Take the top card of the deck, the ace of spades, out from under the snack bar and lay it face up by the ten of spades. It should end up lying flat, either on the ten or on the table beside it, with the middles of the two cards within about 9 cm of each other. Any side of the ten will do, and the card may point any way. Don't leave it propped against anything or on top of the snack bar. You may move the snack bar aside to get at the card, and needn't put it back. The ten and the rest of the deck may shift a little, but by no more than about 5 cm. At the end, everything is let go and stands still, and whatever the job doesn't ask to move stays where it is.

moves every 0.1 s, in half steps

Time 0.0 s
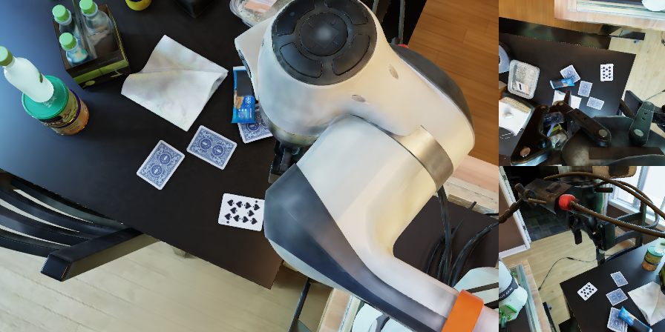C578 R517667298502600509472509404088e601589209

R498528512498496500492
R497556522498492500492
R496578532498488500493
R496592540496486499500
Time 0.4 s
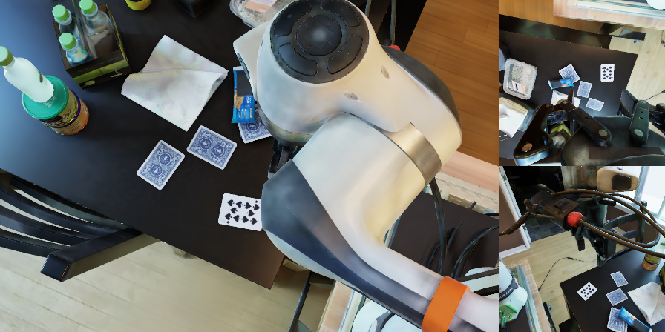C578 R517673300502600507474507404079e599587211

R498596544498484500500
R498594546498484500500
R498592546498482500500
R496592546498482498500
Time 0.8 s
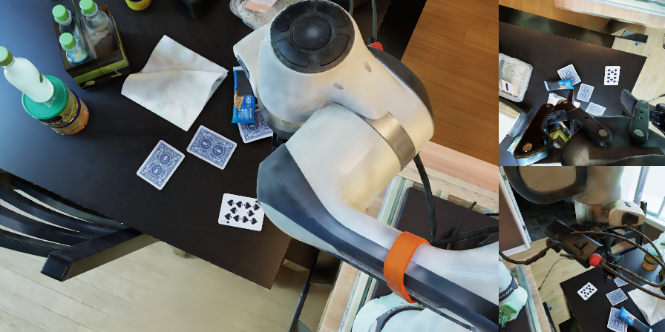C578 R516685305501600505479505402079e593584216

R496590544498482498500
R494592546498482498500
R494594546498482498500
R494592546498482500500
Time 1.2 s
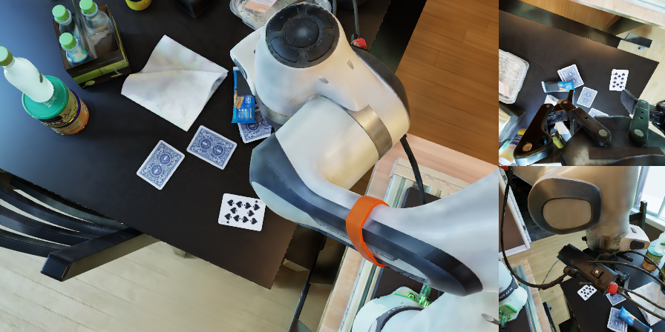C578 R516700311501600504487504401079e583581226

R494594544498484500500
R492594543496484501500
R490592543496484501500
R489592547496484499500
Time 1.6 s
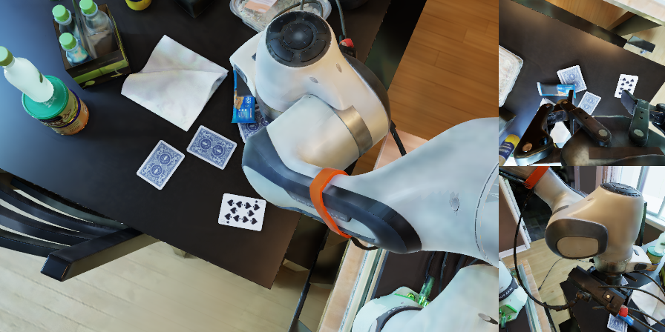C578 R516712315500600502494502400079e573580234

R491592551498484500500
R490590555498486498500
R492592557498486498500
R492592559498484498500
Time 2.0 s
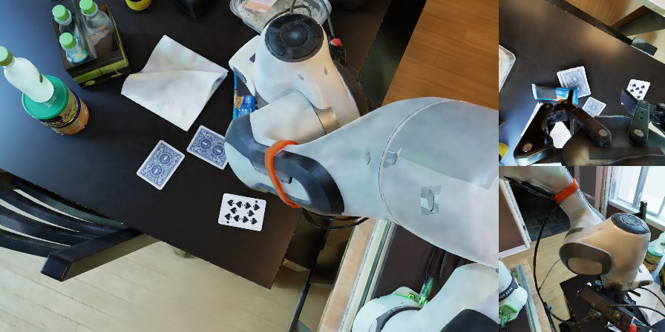C578 R515727320499600499500499400079e555582244

R492588557500484498500
R491566547501488496500
R492558541501488496500
R493548537500490500500
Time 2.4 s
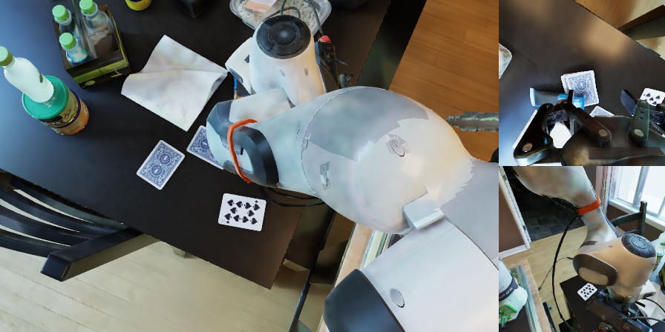C578 R514737325501600499506498400079e541588250

R493542535502492502500
R495536534502494502500
R494530527502494502500
R492524525500494502500
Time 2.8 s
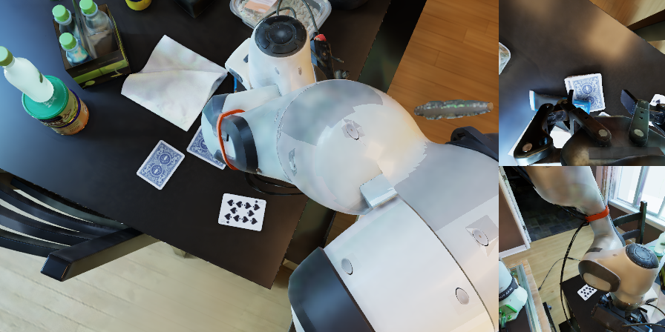C578 R514743327502600498509498400079e536591254

R491520523499494504500
R491520521501496504500
R493520521
R493518519501496504500
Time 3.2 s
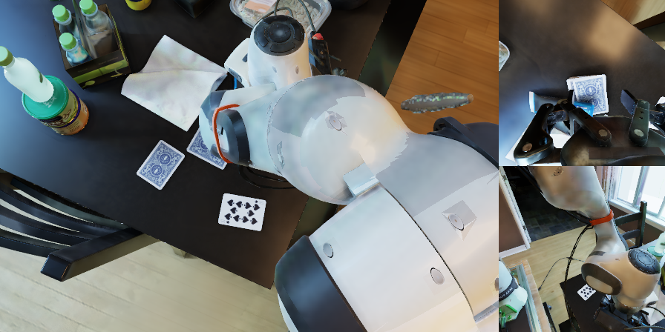C578 R514746329502600498510498401079e534593256

R494512515
R494506515
R494502513
R492500511
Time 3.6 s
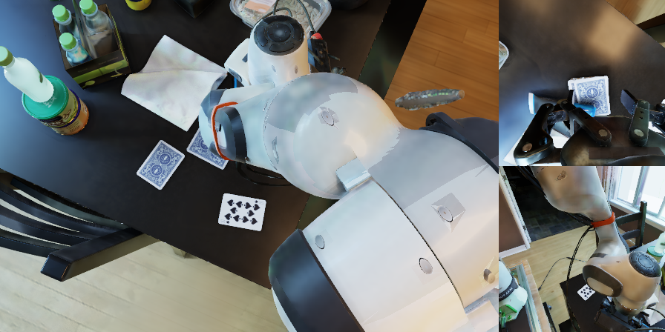C578 R514747330502600498511498401079e533594258

R492500511
R495500509
R497500506
hold
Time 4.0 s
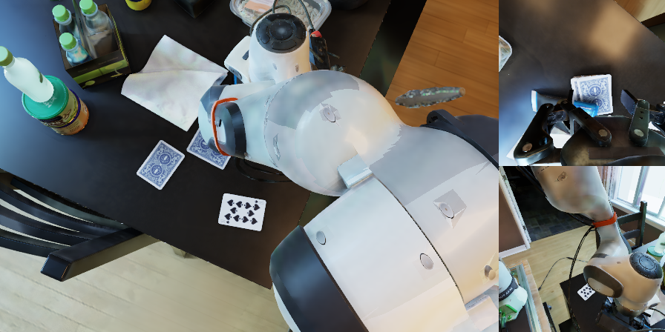C578 R513747331500600499512499401079e533594258

hold
hold
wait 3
R498512500
R496522499
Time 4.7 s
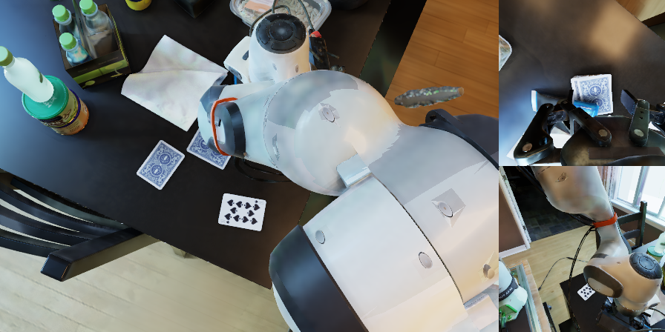C578 R513747331500600499512499401079e533594258

R494530499
R496532499
R498526502
R497522504
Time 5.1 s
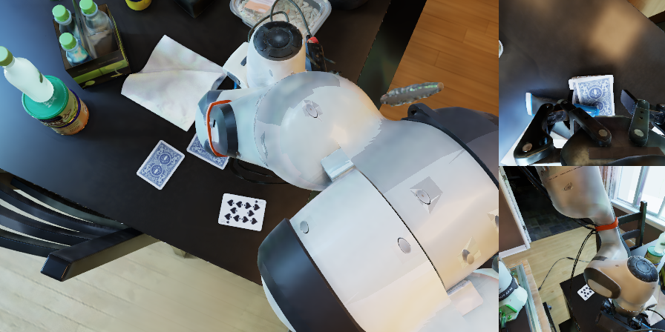C578 R512751330500600499512499401079e530597261

R499518504
R499518504
R499512504
R499510504
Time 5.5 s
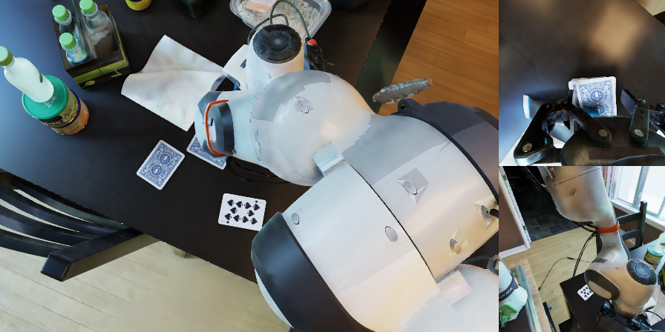C578 R512754330500600499512499401079e529598262

R499510504
R500506502
R500504502
hold
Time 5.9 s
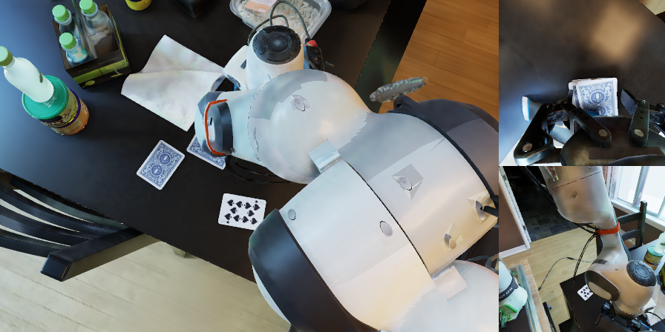C578 R512755330500600499512499401079e529599263

hold
hold
R498500502500500500477
R500500502500500500477
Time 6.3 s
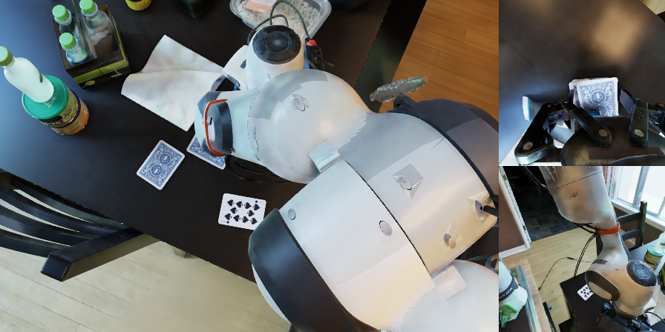C578 R512755331500600499512499401072e529599263

R500500500500500500480
R500500500500500500490
R500500500500500500493
R500500500500500500493
R500500500500500500493
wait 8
R500494500
R500488500
R502484498
R502480498498504500490
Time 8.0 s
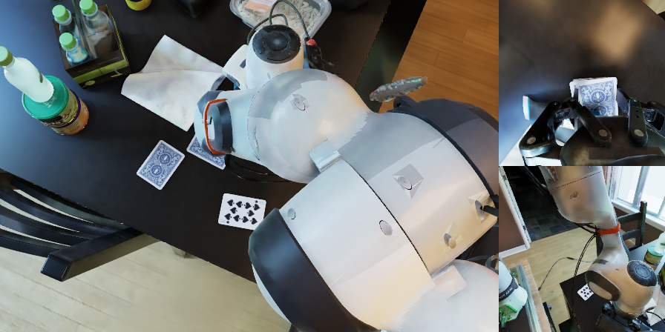C578 R512755331500600499512499401064e529599263

R511478495498516500490
R517476492498526500490
R522478487498538500490
R523478481498546500490
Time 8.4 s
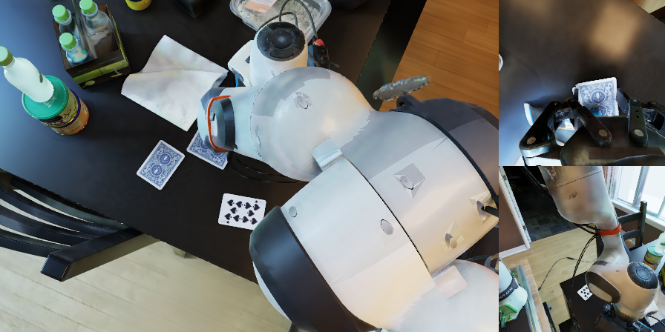C578 R514754332500600499501499400064e529599263

R524480473498550500490
R524480469498552502490
R522480469498550502490
R520482470498548502490
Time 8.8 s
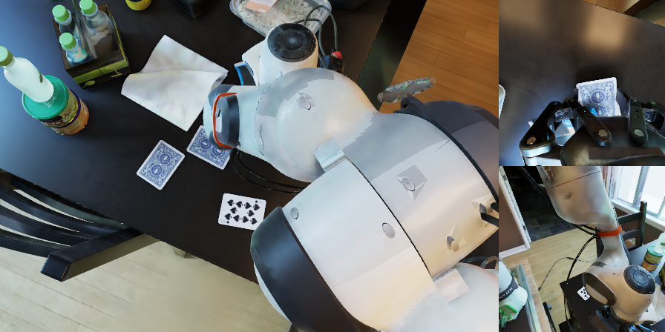C578 R518754331500600499479499402064e529599263

R518482472500538500490
R509486477500526500490
R505490478500516500490
R503494480500512500490
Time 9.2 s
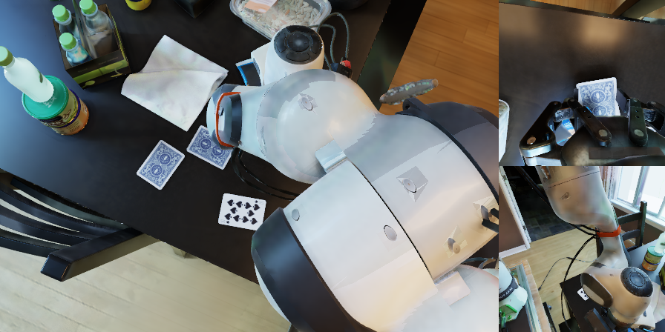C578 R519754330499600498468498405064e529598262

R502498482500510500490
R502498482500508500490
R502498482500506500490
R500498482
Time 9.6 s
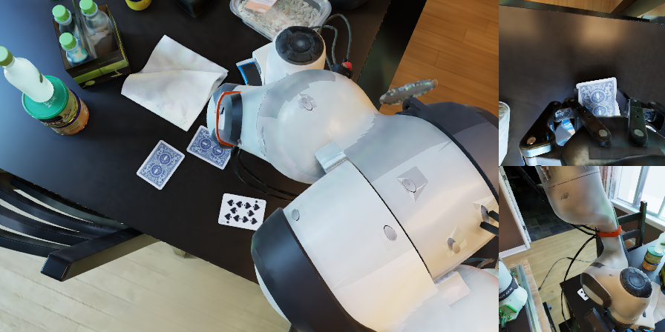C578 R519755330499600499467498406064e529598262

R502496482
R502496482
R502496482
R500496482
R500496484
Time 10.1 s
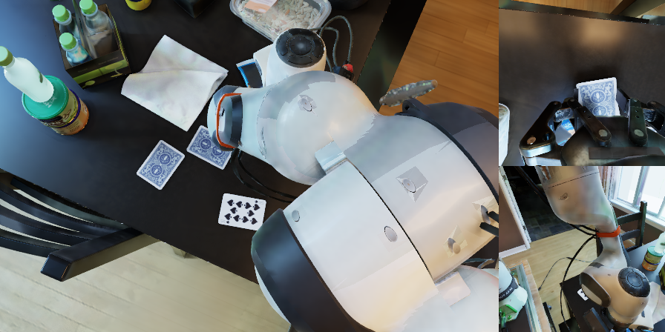C578 R520755329499600499466499406064e529598262

R498496486
R499496492
R498496498
R497496504
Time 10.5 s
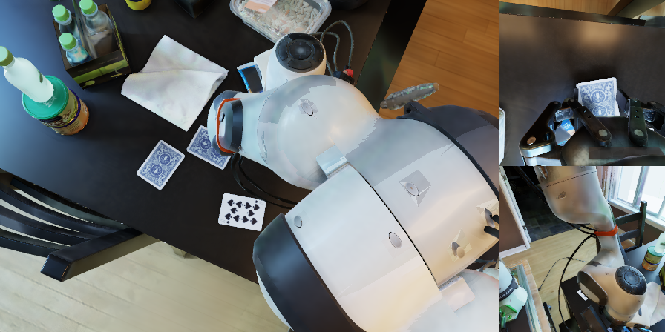C578 R520755327499600498465498406064e530598261

R499496506
R499496506
R499496506
R499496506
R499496506
R499498506
R501498506
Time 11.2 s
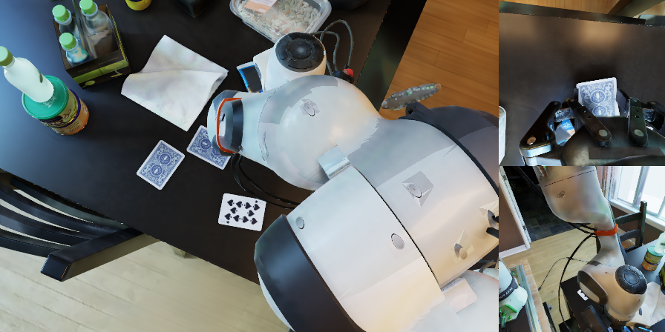C578 R519754327499600498465498406064e530597261

R501500504
R501500504
hold
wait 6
R500502500498500498516
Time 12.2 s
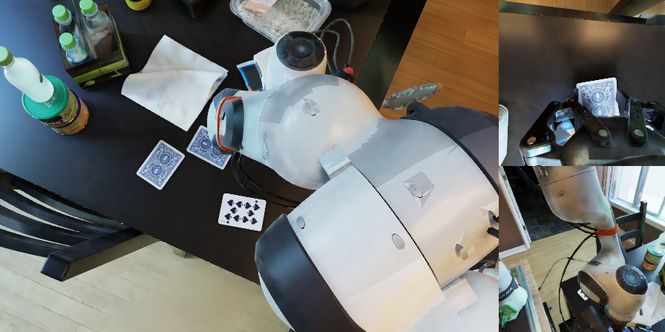C578 R519754328499600499465498406064e530597261

R500502498498500498516
R500502498498500498516
R500504498498500498507
R502504498
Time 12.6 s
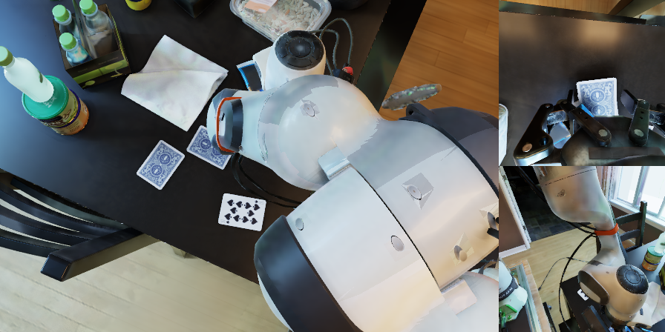C578 R519754328499600498465498406080e530597261

R502504500
hold
hold
hold
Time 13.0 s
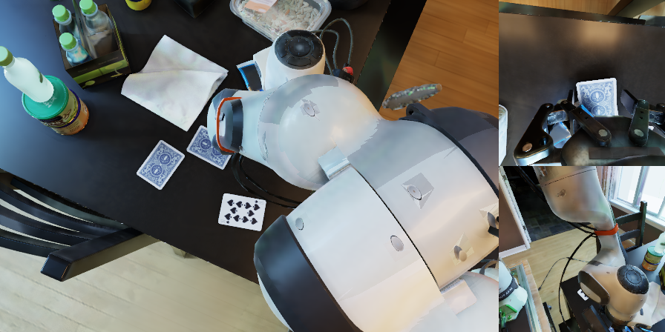C578 R519754328500600498465498406079e530597261

hold
hold
R500488500
R500474500
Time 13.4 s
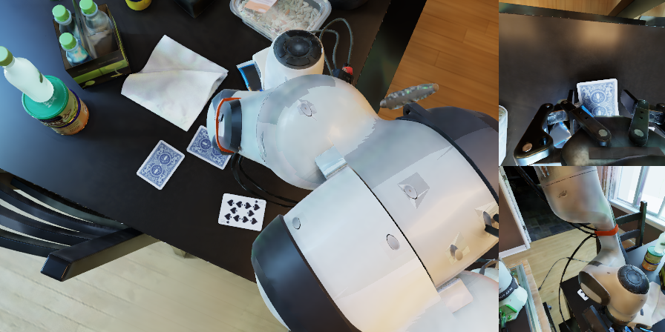C578 R520754328501600498465498406079e530597261

R500466498496512512500
R501462494491524521500
R503460492486534530491
R505458493485542536491
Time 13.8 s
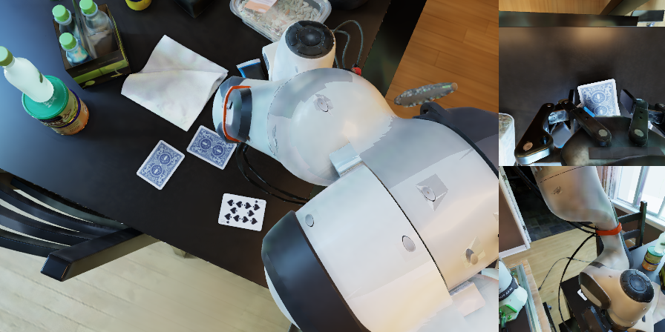C578 R522752328495600494455492411074e532596261

R501458494484542540484
R499460494486540541491
R495464493486540541484
R495466493488540541491
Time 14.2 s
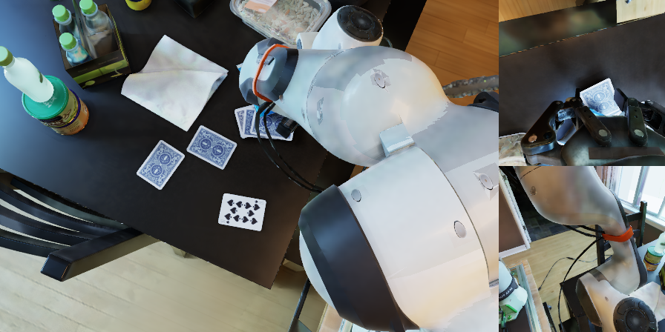C578 R524749327478597488438477425056e540594263

R495470493488540541484
R499474496490538541491
R500476498490538541484
R500478500491540539491
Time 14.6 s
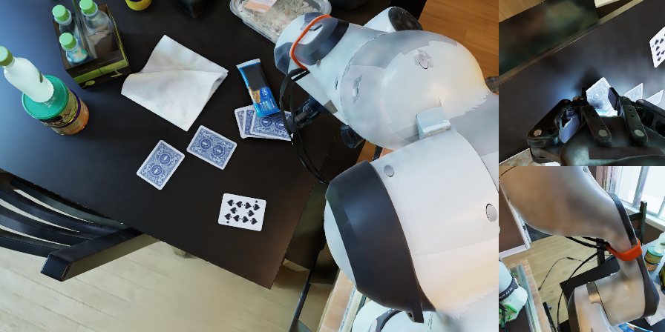C578 R526747326460591486429460442037e545593265

R500482500491540539484
R500486500491542537491
R502494500491542535484
R504502499491542535492
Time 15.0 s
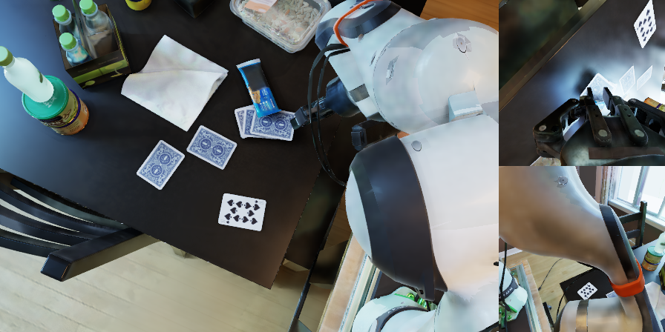C578 R526745326443581490427444462019e549594268

R505510497491542533493
R505514497491542533500
R502518498491542533500
R500520500491542533500
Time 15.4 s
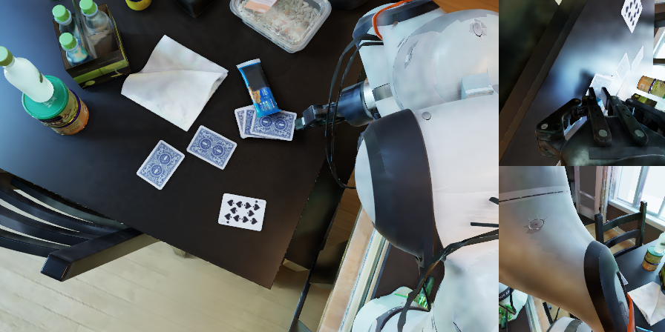C578 R527746326429571497431430483016e552597273

R500522502491542533500
R497524504492540529500
R497520504495532522500
R495518503497528520500
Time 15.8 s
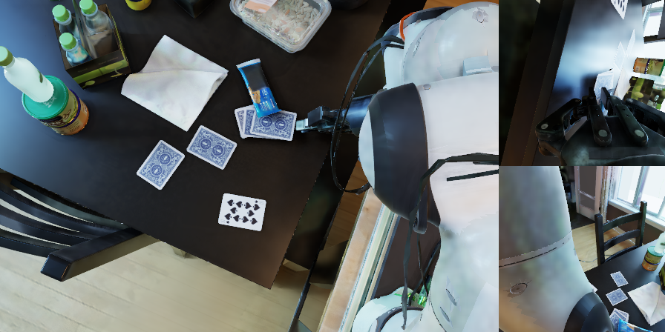C578 R528750326421561505439421500016e554601279

R493516505498528518500
R491516507497530520500
R495514505500524516500
R497512504503518510500
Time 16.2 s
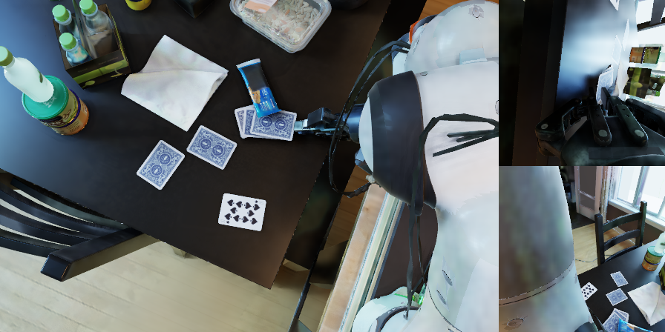C578 R527752326417555511446416510016e555604282

R499508504505512505500
R499504508506508503500
R497500508508506501500
R497500508508506501500
R499500508508506501500
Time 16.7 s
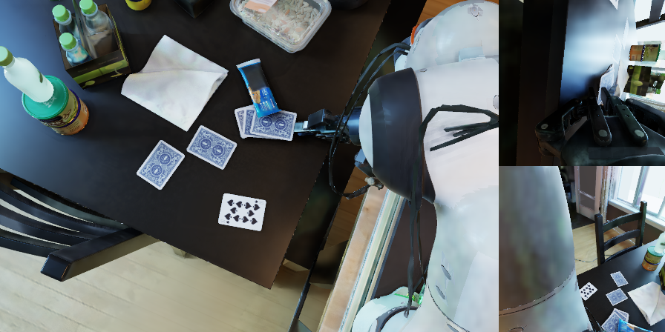C578 R527752326417554512447416511016e555605283

R499500508508506501500
R501500504506506501500
R504502501504504501500
R505502497
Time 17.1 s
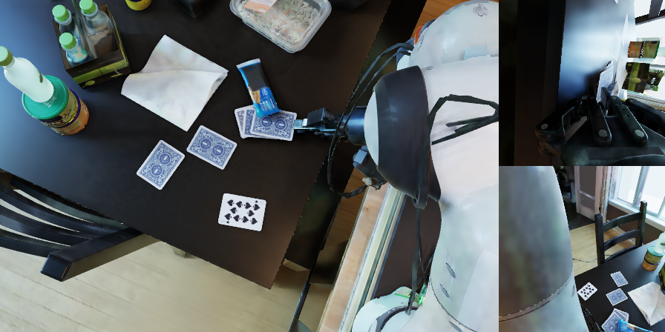C578 R526752327416552516449415510016e556605283

R503502496
hold
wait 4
R492500501
R486500502
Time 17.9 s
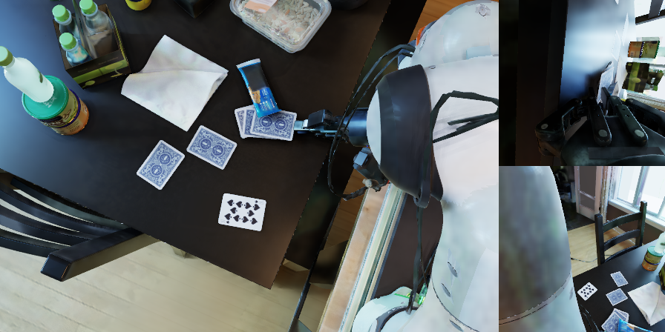C578 R526752327416552516449415510016e556605284

R479500503
R477500503
R475500503
R475500505
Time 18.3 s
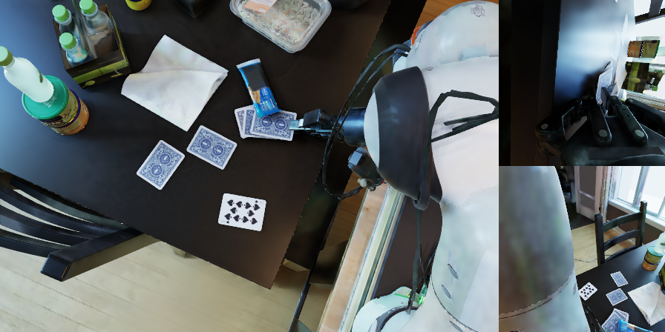C578 R524752327416552516449415510016e556605283

R477500503
R483500504
R490500503
R494500503
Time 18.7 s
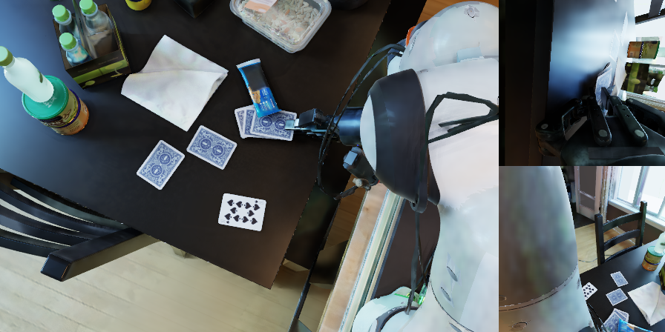C578 R522752327416552516449415510016e555605283

R495500503
R495500503
R495500503
R497500504
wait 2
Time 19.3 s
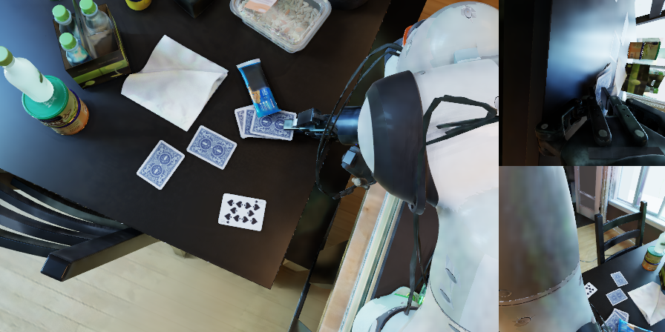C578 R521752327416553516448415509016e554605283

hold
hold
R502494500
R502488500
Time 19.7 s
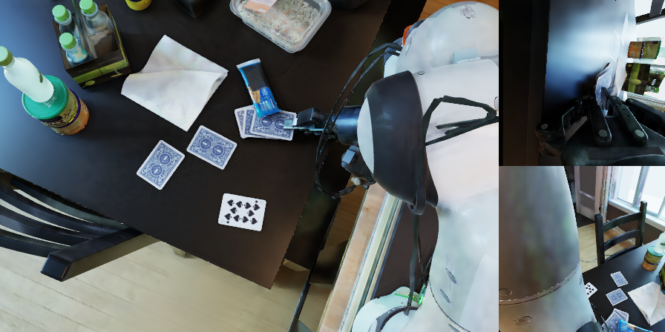C578 R521752327417553516448415510016e554605283

R502486500
R502482500
R502482500502500500484
R502484498502500500484
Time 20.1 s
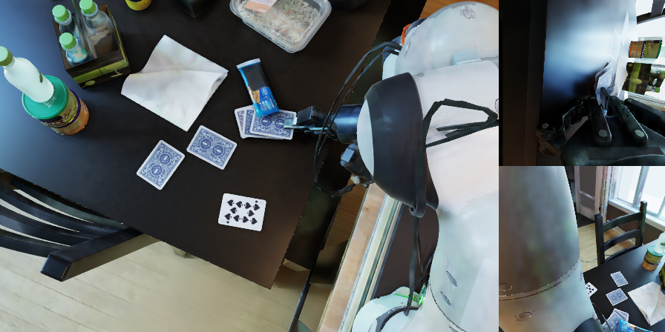C578 R521752328417554516447416510014e554605282

R503484496502500502486
R503488494500500502492
R503490492500500502493
R503492490500500502493
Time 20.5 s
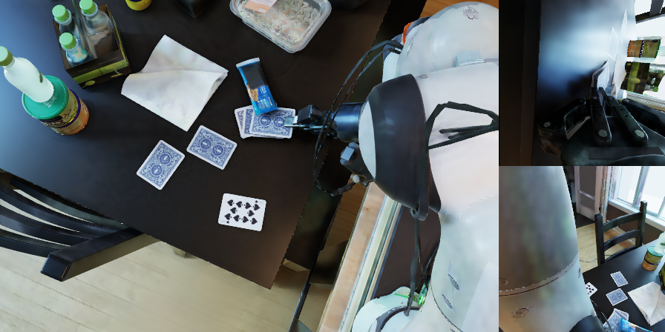C578 R521751329417553516448415510007e554604282

R503494490
R503496492
R503500492
R501502494
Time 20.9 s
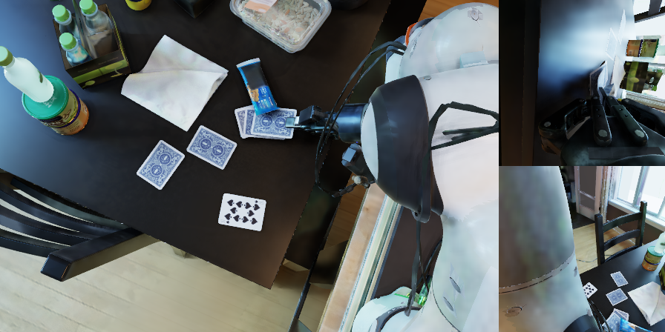C578 R522750328417553517448415511006e555603281

R499502496
R499502496
R499504496
R499504496
R498504498
R498504498
R498504498
R500504498
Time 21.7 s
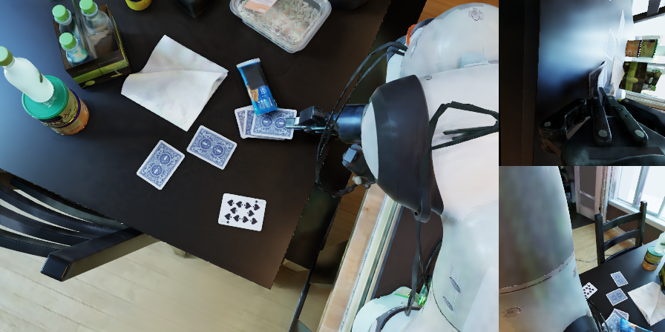C578 R522750328417552517449415511006e555603281

R500504498
R500504498
R500506500
R500506500
R500506500
R498496500501500506495
R498484500504500515495
